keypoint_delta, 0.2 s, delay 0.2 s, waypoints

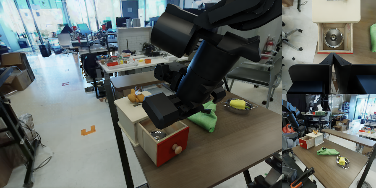R 73 206 266, -23 92 32, 84 3 53, 0. Camera 365, -2 46 89, 100 4 0

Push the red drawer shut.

R505515495500500499500500499
